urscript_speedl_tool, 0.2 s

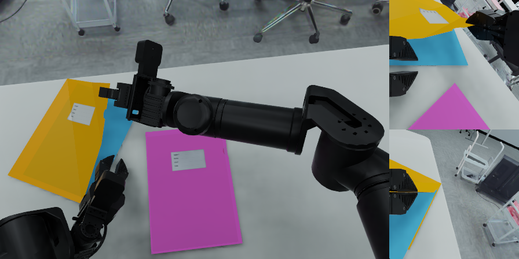R -237 675 393, -68 59 43, 71 67 20, 1. L -209 736 217, -5 60 80, 83 47 -30, 18. Camera 770, 0 92 39, 100 0 0

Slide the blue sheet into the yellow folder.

speedl(in_tool([0.003, -0.021, -0.009, 0.00, 0.00, 0.00]), a=5) # right
rq_move(255) # right
speedl(in_tool([0.065, 0.001, -0.159, -0.06, 0.00, -0.04]), a=5) # left
rq_move(210) # left
